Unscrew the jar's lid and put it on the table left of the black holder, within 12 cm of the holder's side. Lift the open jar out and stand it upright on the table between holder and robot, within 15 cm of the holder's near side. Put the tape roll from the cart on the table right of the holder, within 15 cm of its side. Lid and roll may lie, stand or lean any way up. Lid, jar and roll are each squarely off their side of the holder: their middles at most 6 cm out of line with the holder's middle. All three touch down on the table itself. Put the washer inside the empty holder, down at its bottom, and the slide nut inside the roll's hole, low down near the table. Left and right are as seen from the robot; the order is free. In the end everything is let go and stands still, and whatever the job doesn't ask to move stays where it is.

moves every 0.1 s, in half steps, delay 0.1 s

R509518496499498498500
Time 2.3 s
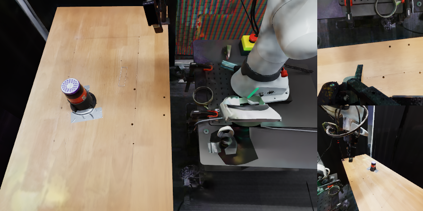C564 R503609369524597491486494401088e603514361

R518536491498496497500
R531560484496494495491
R536576481495492496491
R542584479494490495488
R543586478492490496494
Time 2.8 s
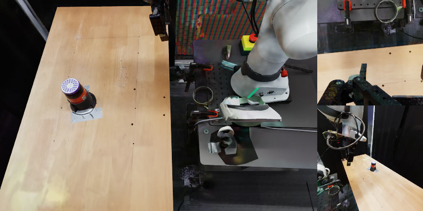C564 R507617367528596491488494401078e603514361

R544586475492490496491
R541586474492490496495
R541586474489490496491
R541584474489492496495
R541584474489492496491
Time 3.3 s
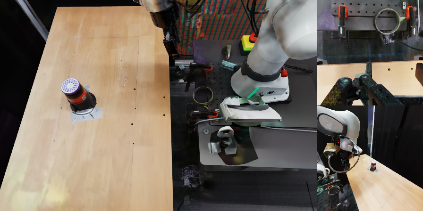C564 R516633363533594490494491401064e601514362

R541584474491492494495
R541584474491492494489
R541586474489492496494
R539586476489492496490
R538582477489492496495
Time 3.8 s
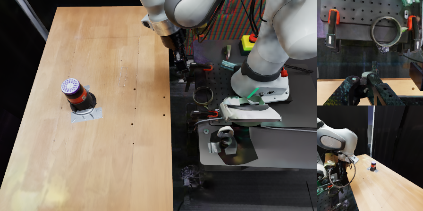C564 R524649359537592488499487401050e595513362

R527560482492494496500
R524552485493496498495
R518546487493496498495
R518544487493496500500
R516540488494496499500
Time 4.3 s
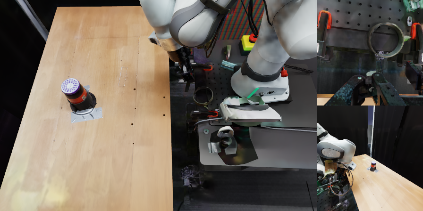C564 R530660356541590486503484401040e587513362

R511528492
R507522492
R504518492493500500500
R504518492493500500500
R505520494
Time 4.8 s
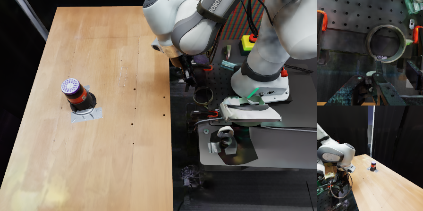C564 R533665355542589486504482402040e582513362

R506520495
R508520494496498501500
R505516494
R502510496
R499506496
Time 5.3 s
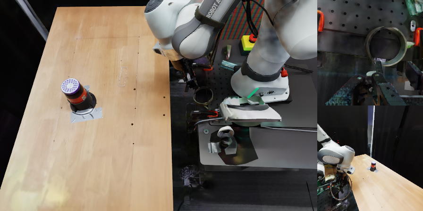C564 R534668354543589485505481402040e579514362

R498504497
R498502497
R498502497
hold
hold
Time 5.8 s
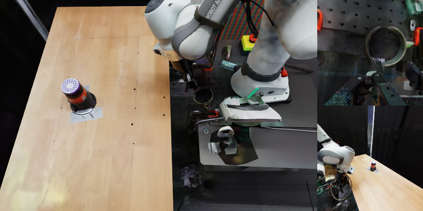C564 R534669354543589485505481402040e578514362

hold
hold
hold
hold
R507514510506500501500
R515528516512498499500
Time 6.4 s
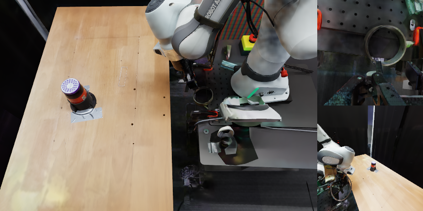C564 R534669354542589484505480402040e578514362

R526546528519496498500
R535560536526494498500
R538568537528496497500
R540572533525496496500
R536568521518498497500
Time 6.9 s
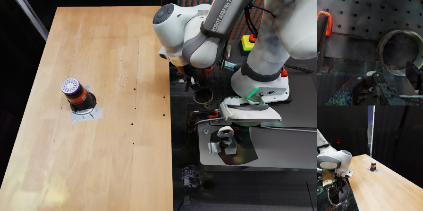C564 R539677358542591494508490401040e571515361

R531564512513498498500
R522552506508500497500
R517542502506500498500
R508526501504500499460
R503514500504500499460
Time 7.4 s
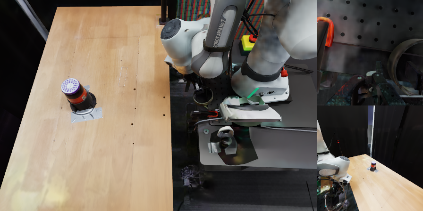C564 R544687361542591499509494401040e559519361

R499506498504500499464
R496502498504500499474
R496500498504500499484
R496500498504500499494
R496500498502500499495
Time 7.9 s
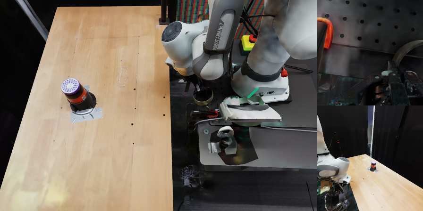C564 R545689361543590500509495400005e557520360

R496500501502500499495
R497500502500500500495
hold
hold
hold
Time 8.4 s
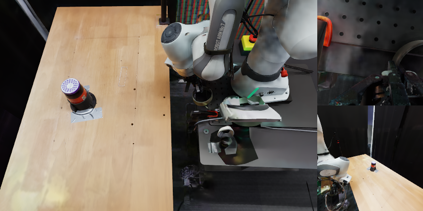C564 R544689360542591500509496400005e557520360

hold
R498486501
R496474501
R491452502
R488432501
R486426501
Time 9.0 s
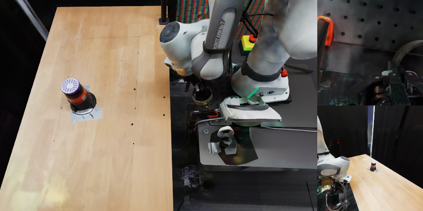C564 R544687361544590500509496400005e559519361

R488428501
R496446501
R503462500
R507478500
R512486499
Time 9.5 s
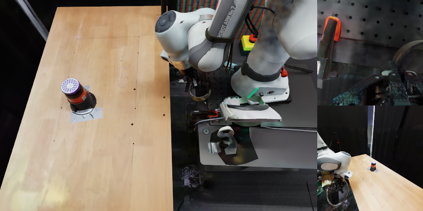C564 R540679361543590500509496401005e570515361

R514488499
R514488499
R510490500
R504490499
R502494499
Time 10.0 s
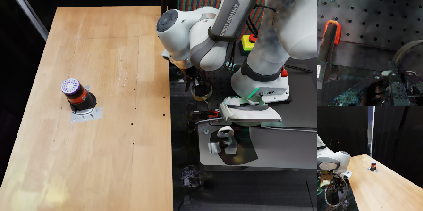C564 R542678361543590500509496400005e572515361

hold
hold
hold
hold
hold
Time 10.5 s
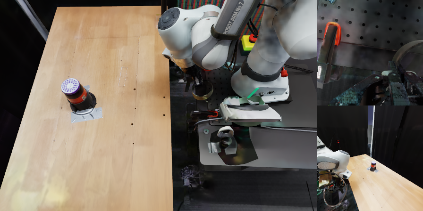C564 R542677361542591500509496400005e574514361

R479502506
R461500512501500502495
R434500519504500505495
R416500525505500504495
R407502530505500504495
R404506532504500502495
R402508533504502502495
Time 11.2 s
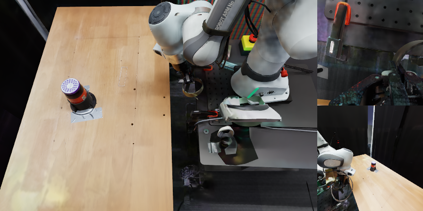C564 R531675364537593502509499400005e572515362

R404510535504502502495
R404512535506500501495
R404512535506500501496
R404512532507500502495
R403514531505500504495
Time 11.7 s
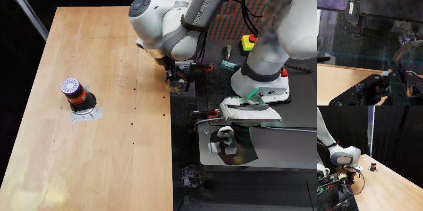C564 R514673370533594505509502400005e565517363

R403514531505500504496
R403514531
R401514532504500502495
R401516532504500502496
R401518532505498504496
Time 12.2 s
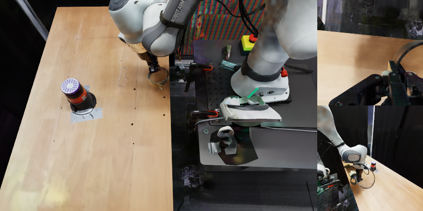C564 R497672375528596508508505400005e557520363

R400518530504498502496
R400520530504498502496
R399520529504500502496
R399520529504498502495
R399522529504498502496
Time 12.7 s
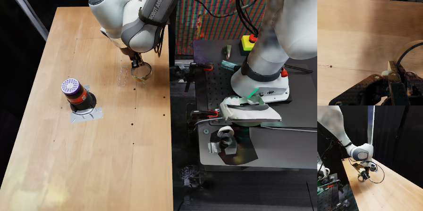C564 R480671381524597511507509401005e550523364

R399522529505498504495
R399522529
R399524526502498503496
R398524527502498503495
R396526525504498505496
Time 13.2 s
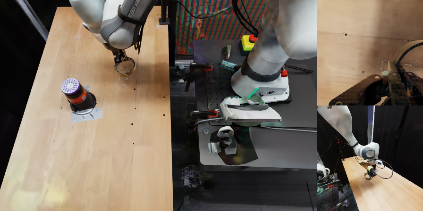C564 R464669387519597514506513401005e542528364

R396526525
R398528524502496503496
R396528525502496503496
R397538523502496503496
R397548520
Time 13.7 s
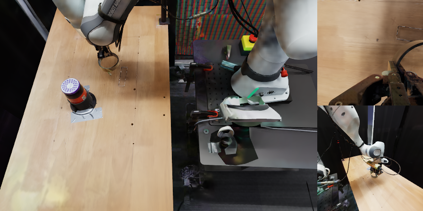C564 R447668393514598517505516401005e534535365

R401566515502496499496
R409578509
R428576501499494498496
R439576498498494497496
R449570496496496498496
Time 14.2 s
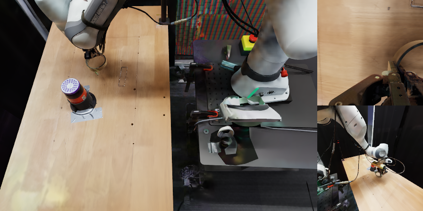C564 R434672396513597519504519402005e526543366

R454564495496496498496
R458560491495496496496
R464556489495496496495
R470556487493496498496
R476556485493496498496
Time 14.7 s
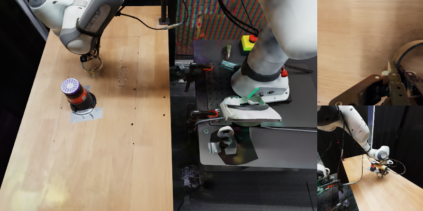C564 R428678398513597521505520402005e520551366

R481556484493496498496
R484556485493496498496
R485554484493496498496
R485548484492498499496
R487544482492498499496
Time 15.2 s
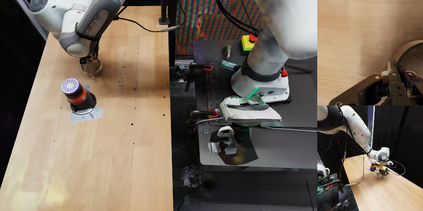C564 R426682398513597521505520402005e518554366

R490540483492498499496
R490538480492498499496
R490536480492498499518
R490536480492498499518
R492534483492496499516
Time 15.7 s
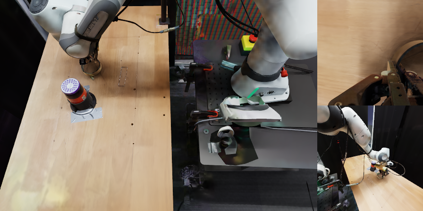C564 R425683398513597520505520402011e518556367

R494526489494496499506
R496514495
R496504498
R500504497
R502504499
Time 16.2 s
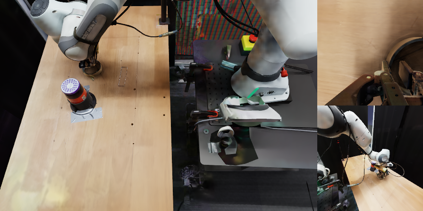C564 R424686396513597518507517402022e516558367

R502504499
R502504499
R502504499
R502504499
R502504499
R502504499
R502504499
R502504499
R502504499
R502504499
R502504499
R502504499
R502504499
R502504499
R502504499
R502504499
R499482496
R496462491
R494424475498510504510
R493384460496518508510
R498354444494532512524
R510338433491542514517
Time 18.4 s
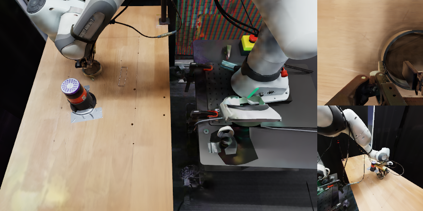C564 R421682393511598515503515401034e518556367

R524338425490548513532
R536346421487552512522
R540364417487550510525
R541378414488546507516
R538402411491536504515
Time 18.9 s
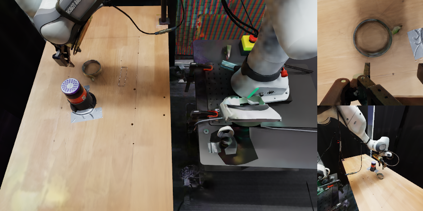C564 R418660380503600506477507403070e525544363

R535422411492530503506
R533442410496522501508
R531456414496518498500
R527464440499514498500
R524470449500510497500
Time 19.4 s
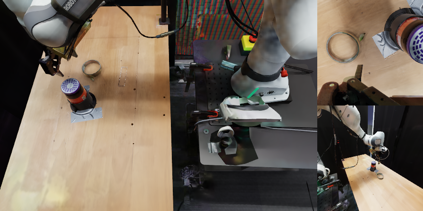C564 R419649361499600500462500408088e531537359

R523474458500508497500
R521474462500508497500
R521476464500506497500
R520476477500506497500
R520476483502506496500
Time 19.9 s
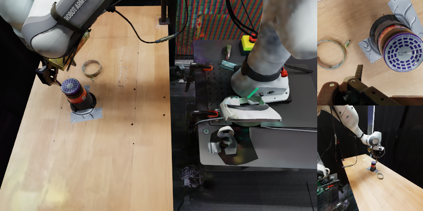C564 R419649352499600499460499408088e531537356

R518476487503506498500
R516476485503506498500
R515478484503506498500
R515478484503504498500
R514478485
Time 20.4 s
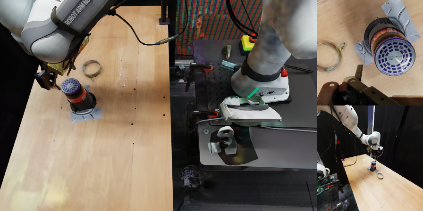C564 R420649348499600499460499408088e531537355

R514478492
R513478498503506498500
R512478503503506498500
R514478505503506498500
R514478505503504498500
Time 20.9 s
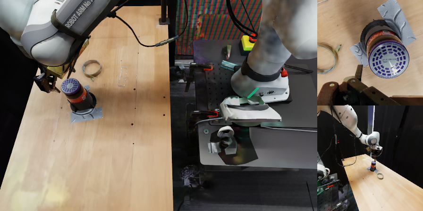C564 R420649346499600499460499408088e531537354

R514478505
R514478505
R511480504
R509484506
R506492505
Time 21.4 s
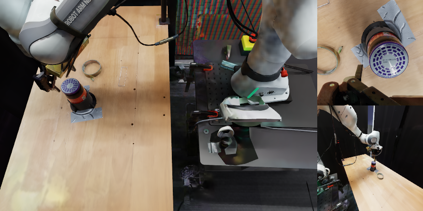C564 R421647346500600499458499409088e532536354

R504500505
R504504505
R502506503
R501504502
hold
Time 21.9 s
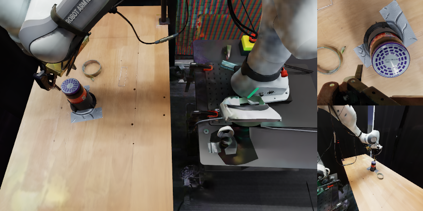C564 R422647347501600500458501409088e533536354

hold
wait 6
R494516499
R492534499
R490552500
R487568500
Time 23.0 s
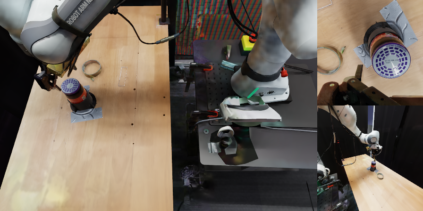C564 R422648347500600500458500409088e533536354

R487566500
R487556500
R487542500
R489532498
R489522498
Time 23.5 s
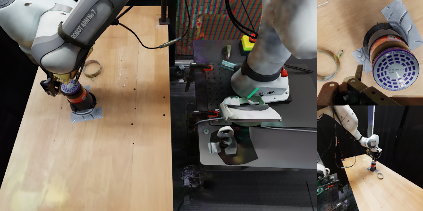C564 R421656347501600501458501409088e530539354

R489516498
R489514498498500501460
R489512498498500501460
R492512499499500498460
R492510499499500498460
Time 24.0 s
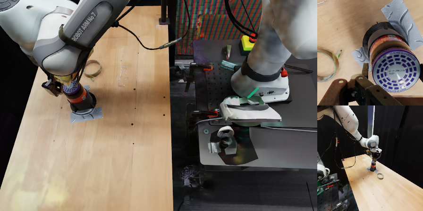C564 R421658347500600501458501409070e529540354

R496508501499500498460
R496508501499500498460
R496508501499500498460
R496508501
R496508501
R496508501
R497508500
R497508500499480498490
R497508500499458498490
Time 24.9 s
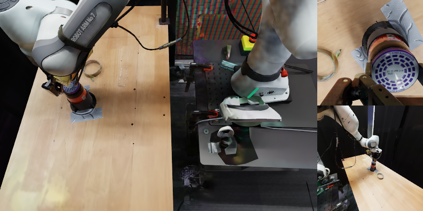C564 R420658347500600501459501409066e529540354

R497508500499424498490
R497508500499398498490
R497508500499378498490
R497508500499366498490
R497508500500360500490
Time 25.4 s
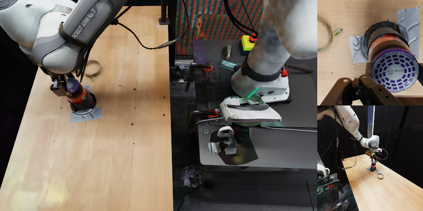C564 R420658347500600500503500400066e529540356

R499508498500358500490
R499508498500356500490
R499508498500356500490
R499508498502368499490
R499508498502382499490
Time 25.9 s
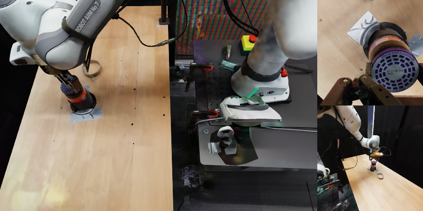C564 R420658347500600500585500447066e528540362

R498494497502420499490
R499480498502454499490
R500466497502476499490
R500452497502486499490
R500454497500492500490
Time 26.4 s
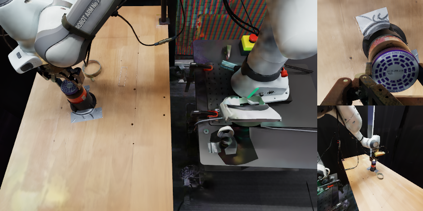C564 R420657347500600500599500485066e528541364

R502462499500494500490
R504470499
R510474500
R513478498
R512478496
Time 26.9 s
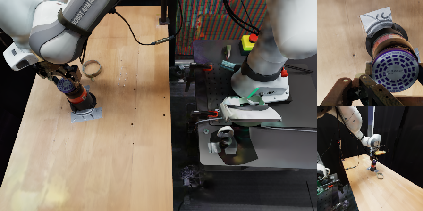C564 R418654347500600499599500486066e528541365

R512478499
R510482500
R508488501
R507498502
R507504502
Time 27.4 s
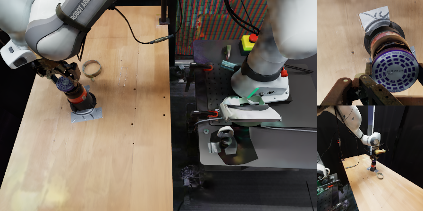C564 R419651346500600499599500488066e529540365

R506506501
R504506502
hold
hold
R497498500
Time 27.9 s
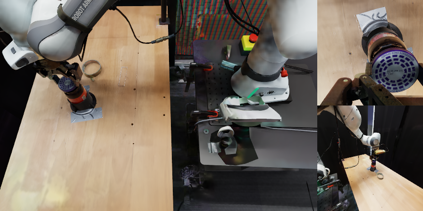C564 R420652347501600500599499488066e529539365

R496498498
R496500498
R496500498
hold
hold
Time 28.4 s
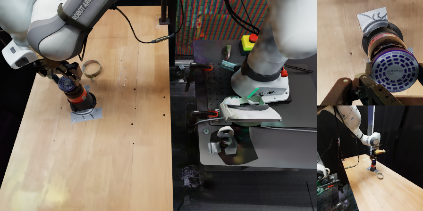C564 R420651347501600500599499488066e529539365

hold
hold
R497500480
R494500462
R492500436
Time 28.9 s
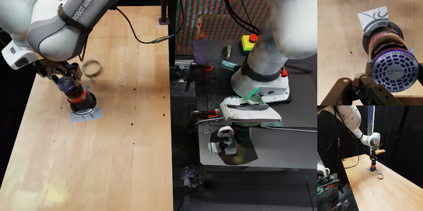C564 R420651346500600499599499488066e529539365

R487500420
R483498410
R477500407
R474506409
R473514410
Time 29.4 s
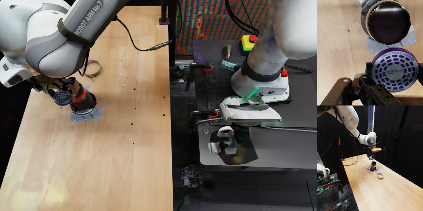C564 R420650330499600499599501490066e529540360

R475530416
R474542419502504496490
R476562431502504496490
R477576442502504496490
R476590461502504496490
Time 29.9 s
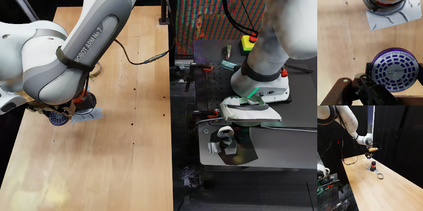C564 R419654315499600500600501490066e525544354

R474598475
R473604488
R474606495
R476600498
R476588498
